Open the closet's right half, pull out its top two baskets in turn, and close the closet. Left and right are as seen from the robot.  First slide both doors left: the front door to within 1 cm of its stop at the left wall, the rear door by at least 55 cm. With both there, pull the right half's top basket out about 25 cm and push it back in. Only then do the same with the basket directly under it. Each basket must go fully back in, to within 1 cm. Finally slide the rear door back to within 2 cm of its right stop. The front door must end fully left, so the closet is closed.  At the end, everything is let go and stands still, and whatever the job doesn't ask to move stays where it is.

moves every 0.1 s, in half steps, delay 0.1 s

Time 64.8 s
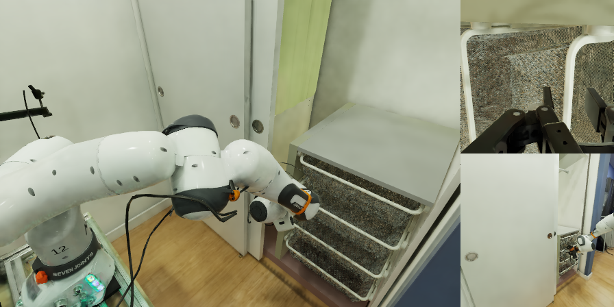C534 R570688438557553562538415537035e481572351

R548490490501506490500
R546486490501506490500e500522492
R546480491501504490500e500518492
R546476490501504490500
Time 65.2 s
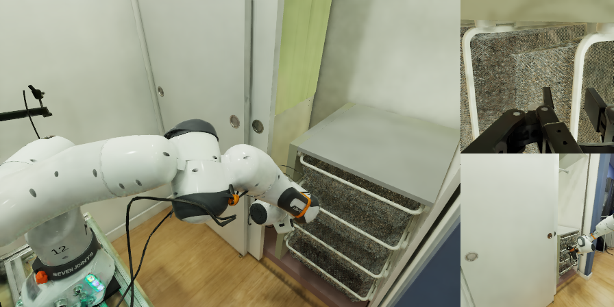C534 R570691438558553562538415537035e481575351

R548474484500506492500
R546472481500506492500
R544472481500506492500
R538476483500506494500
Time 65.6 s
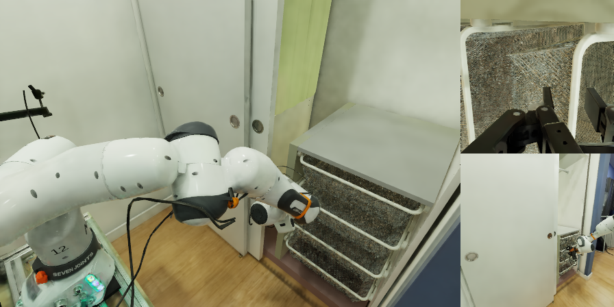C534 R572690438559551562536414536035e481576351

R524484488
R510494494
hold
R495502505
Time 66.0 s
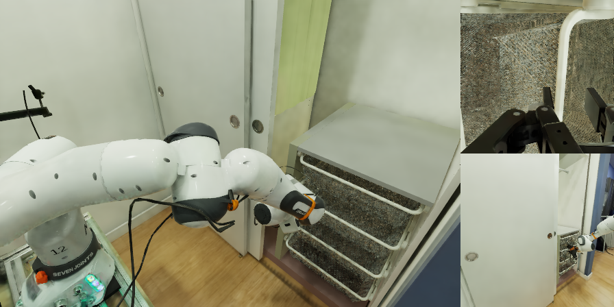C534 R576687436562550561535413536035e481576350

R495502503
hold
hold
hold
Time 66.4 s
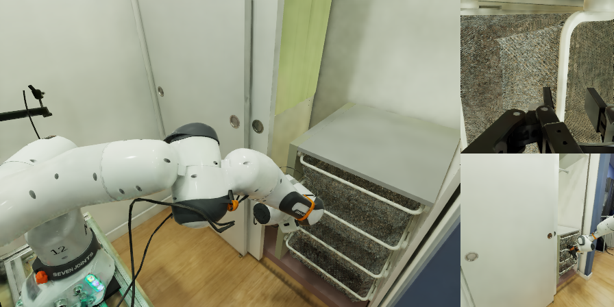C534 R576688436562550561536413535035e481576350

hold
R501500502500498500512
R503500505500498500512
R508502510500498500510
R512504516
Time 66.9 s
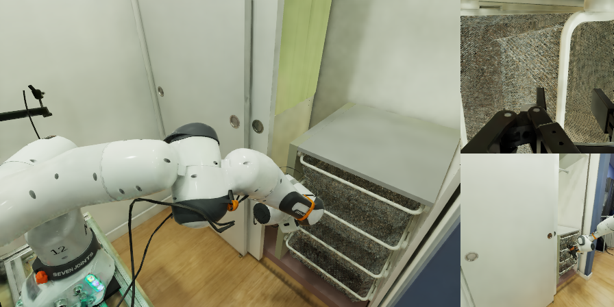C534 R576688436561550561536414536047e481577350

R516508519
R519512522
R521514522
R522514520
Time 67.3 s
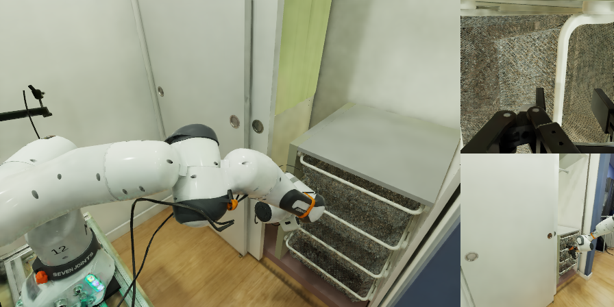C534 R577688438561551561535414536047e480578352

R522516518
R523516516
R523516516
R523514516
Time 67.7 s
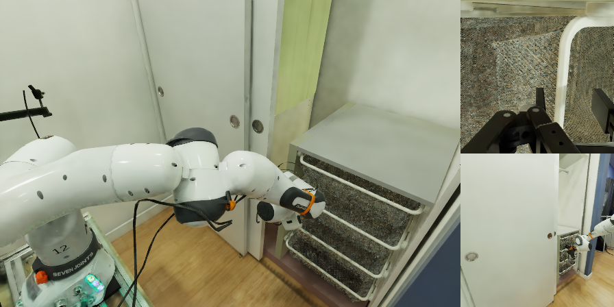C534 R579690440561551561535414537047e479582355

R521514516e487528542
R521514516e485528541
R517510513
R517508515
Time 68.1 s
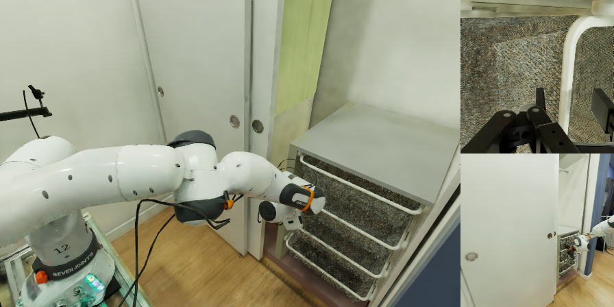C534 R581692442561551561535414536047e478586359

R517510513
R516510508
R514512508
R514512508
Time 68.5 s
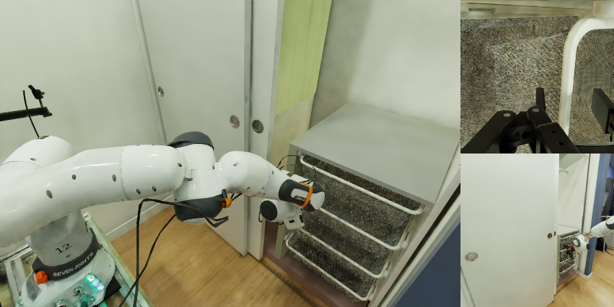C534 R582693444561550561535414536047e477588362

R513510507
R513508507
R511504507
R509502505
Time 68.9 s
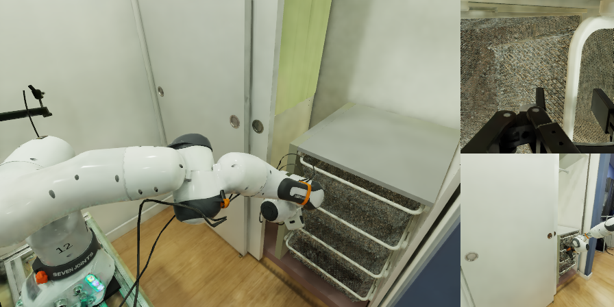C534 R583694444561551561535414536047e476590364

R507502504
R507500504
R505500503
R503500505
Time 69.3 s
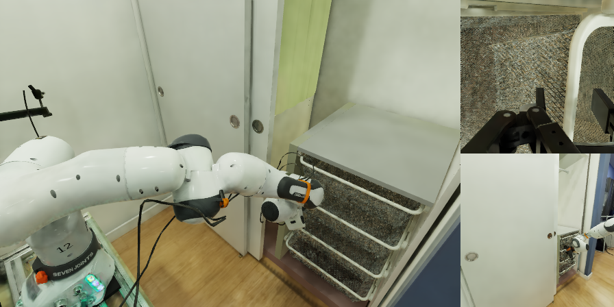C534 R584694444561550561535414536047e475591365

hold
hold
hold
hold
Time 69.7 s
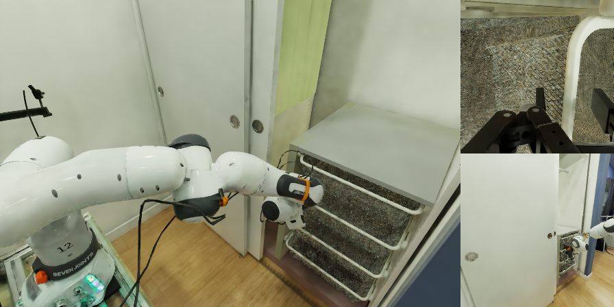C534 R584694445561550561535414536047e475592366

hold
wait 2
R498500499502500501460
R498500499502500501460
R498502499502500501460
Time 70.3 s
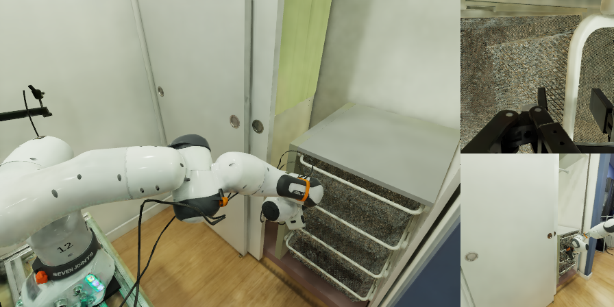C534 R584695445561550561535414536039e475592366

R498502499502500501466
R501498502502498499475
R501496502502498499478
R501498502502498499478
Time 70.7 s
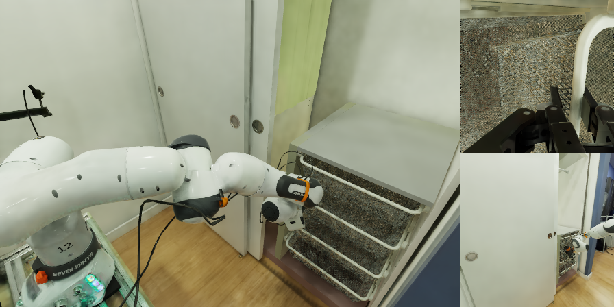C534 R584696444561551561536414536022e475592366

R501498502502500499478
R499500502
R500502500
R497502497
R493502494
R489504489
R482504483
R474506474
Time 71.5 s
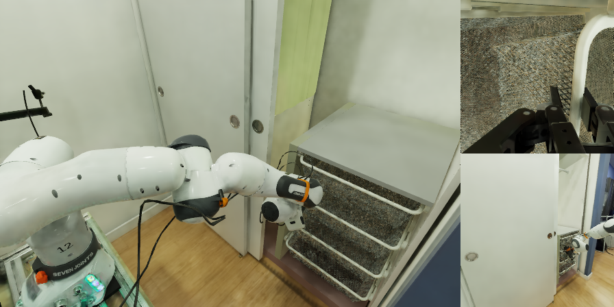C534 R584696444561551561536414536022e475592365

R466508466
R457508458
R449508451
R441508443
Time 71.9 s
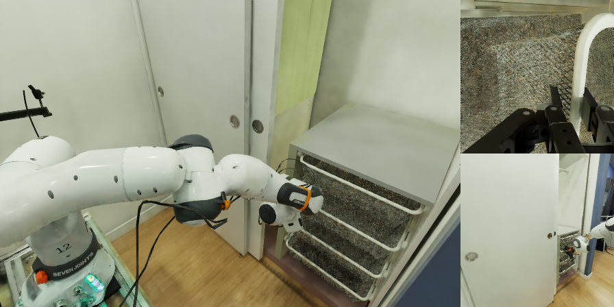C534 R582696442562550561535413535022e477589361

R435508435
R426510427
R420510421
R410510412
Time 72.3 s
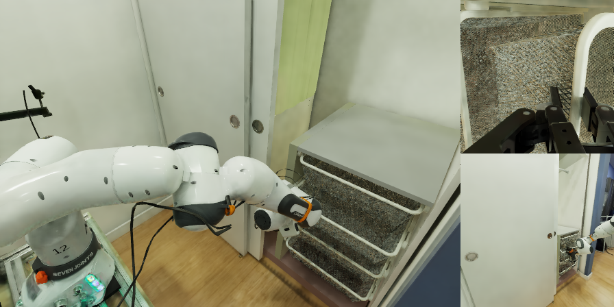C534 R577696437562549562535413534023e480583353

R403510404
R397510398
R393510395e502438385
R406510409495500505490e498452400
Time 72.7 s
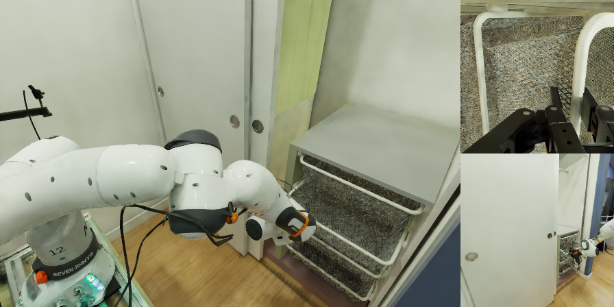C534 R568696429561548563534412534023e481576342

R406510409495500503490
R405510406495502503490
R411510414495502503490
R408510409495502503490
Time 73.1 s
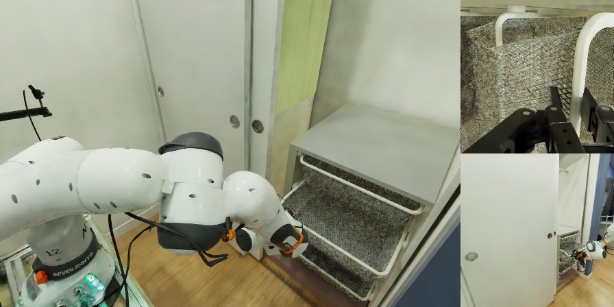C534 R559696420561548563534412534022e481572331

R408510409495502503490
R416510418495502503490e483470423
R421508423495500503490e482474427
R428508429495500503490
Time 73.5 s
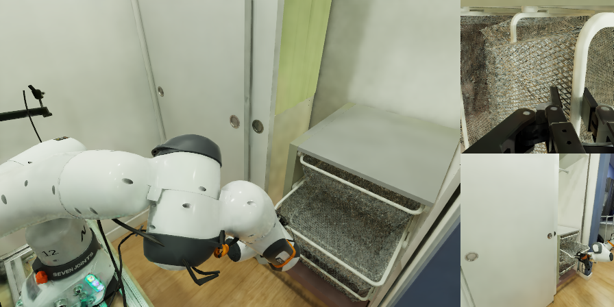C534 R551696412561548563535412533022e479568323

R434508437495500503490
R442508445
R447508449
R450508454
